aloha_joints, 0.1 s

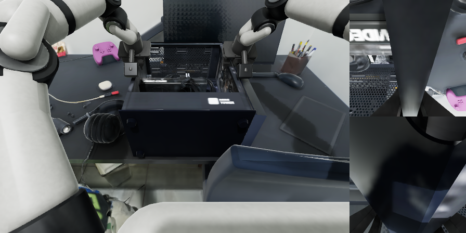R joints 55 170 79 -64 -9 -58 -42, 645 -150 170, 38 0 -92, 0 100 0, 52. L joints 54 169 74 -59 -14 -64 -33, 644 192 172, 35 -1 -94, 1 100 0, 12. Torso joints 581. Base. Camera 65 62 501, 70 0 -72, 0 -100 0
[0.942, 2.951, 1.299, -1.031, -0.238, -1.120, -0.583, 0.14, 0.953, 2.961, 1.384, -1.111, -0.155, -1.010, -0.742, 0.58, 0.581, 0.000, 0.000, 0.000]

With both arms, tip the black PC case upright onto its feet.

[0.880, 2.951, 1.228, -1.066, -0.202, -1.106, -0.547, 0.00, 0.933, 2.966, 1.370, -1.096, -0.112, -1.028, -0.763, 0.12, 0.583, 0.000, 0.000, 0.000]
